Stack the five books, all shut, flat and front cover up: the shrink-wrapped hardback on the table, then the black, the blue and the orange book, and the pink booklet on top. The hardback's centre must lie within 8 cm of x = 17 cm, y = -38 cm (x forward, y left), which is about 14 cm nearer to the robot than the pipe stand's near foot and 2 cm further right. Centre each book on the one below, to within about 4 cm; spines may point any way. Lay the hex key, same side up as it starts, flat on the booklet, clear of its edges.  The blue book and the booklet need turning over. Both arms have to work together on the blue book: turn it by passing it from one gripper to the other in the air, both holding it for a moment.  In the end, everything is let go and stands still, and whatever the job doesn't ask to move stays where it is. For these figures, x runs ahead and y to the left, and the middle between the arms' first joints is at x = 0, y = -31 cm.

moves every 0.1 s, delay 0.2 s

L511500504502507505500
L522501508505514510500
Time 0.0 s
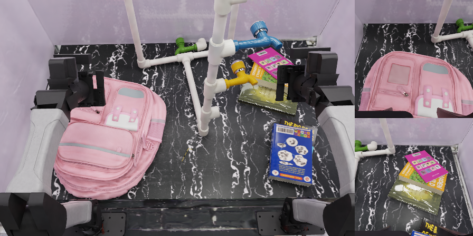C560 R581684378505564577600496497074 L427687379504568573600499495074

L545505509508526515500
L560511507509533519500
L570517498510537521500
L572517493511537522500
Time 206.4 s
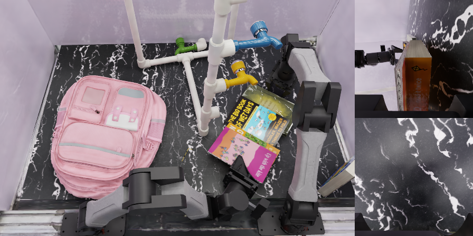C560 R591738413518597519581496441049 L547727343557521580485598485030

R499500490496500500500
R499501494
R499501497
R499501497
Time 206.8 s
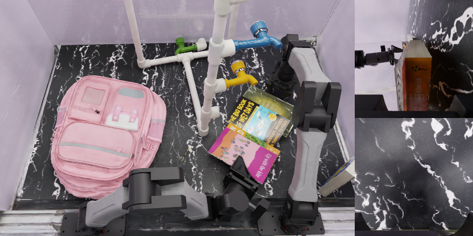C560 R591737411518597515581494442050 L548727342557521579485598485030

R499501497
R499501497
R499501497
R499501498
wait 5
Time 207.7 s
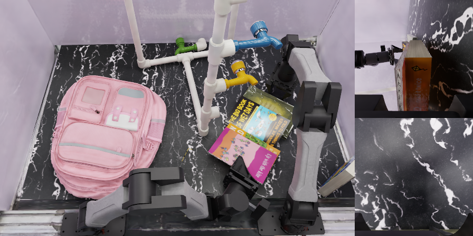C560 R591737410518597514581494442050 L548727342557521579485598485030

hold
R496501497503501499500
R492501495506502498500
R487501486501501501500
R482500483497501504500 L500499500
R480500486495500507500 L500497501
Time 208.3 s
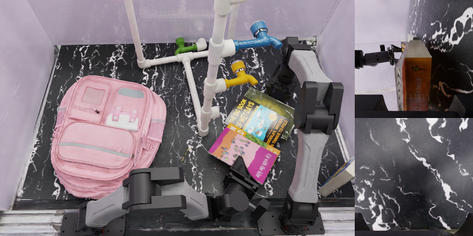C560 R590737406520597515580493441050 L548727342557521579485598485030

R477500482493500508500 L500495501
R473500479491500510500 L500493501
R469500474489500511500 L500492501
R467500471487500513500 L500492501
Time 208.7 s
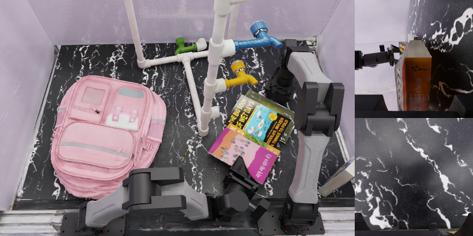C560 R588737404519597513580492441050 L548726342557521579485598485030

R465500469486500514500 L500494501
R465500470487500514500 L500496501
R465500472488500513500
R471500481492500510500
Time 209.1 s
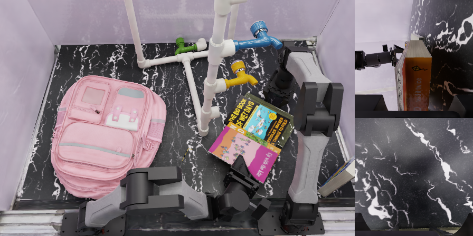C560 R584737398514599505580491441050 L548724342557520580486598485030

R478500489497500507500
R487498499500500506500
R492497506501500505500
R494497510502500504500
